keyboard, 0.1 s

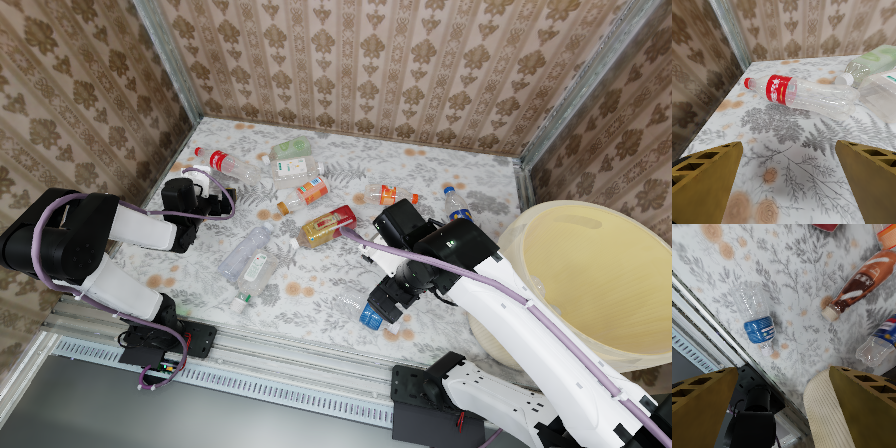R 126 571 222, -3 98 21, 69 -13 72, 93. L -350 678 546, -2 43 90, 99 10 -2, 94. Camera 751, 0 84 54, 100 0 0

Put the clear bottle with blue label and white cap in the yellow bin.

R> a5 f9 s1 k1 q2
